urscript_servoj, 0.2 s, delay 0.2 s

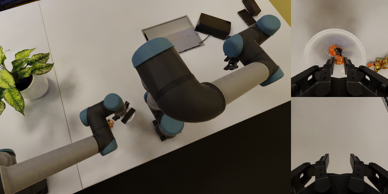R joints -356 -94 114 -110 -90 -140, 177 -843 221, 0 -1 -100, 83 -56 0, 46. L joints -174 -59 97 -128 -90 64, 181 -198 49, 0 0 -100, -50 87 0, 22. Camera -19 -266 941, 26 -11 -96, -39 -92 0
servoj([-6.2072, -1.6465, 1.9874, -1.9159, -1.5735, -2.4455]) # right
rq_move(118) # right
servoj([-3.0301, -1.0220, 1.6848, -2.2314, -1.5679, 1.1230]) # left
rq_move(189) # left

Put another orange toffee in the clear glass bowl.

servoj([-3.0324, -1.1198, 1.6779, -2.1294, -1.5674, 1.0456]) # left
rq_move(164) # left
